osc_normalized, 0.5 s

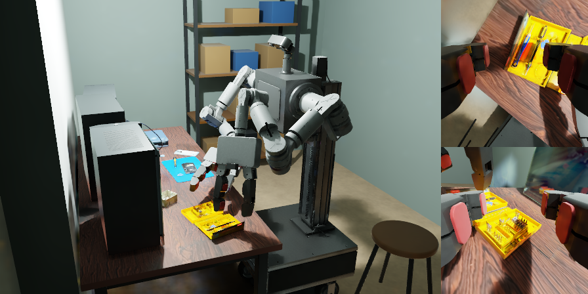R 470 215 92, 62 76 -21, 79 -58 21, 106. L 426 404 89, 22 31 -92, 54 -83 -15, 106. Camera 935 1680 852, -32 -88 -34, -94 34 0

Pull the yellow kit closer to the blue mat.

[-0.017, 0.084, -0.140, 0.105, 0.267, -0.083, -1.00, 0.000, 0.000, 0.000, 0.000, 0.000, 0.000, -1.00]
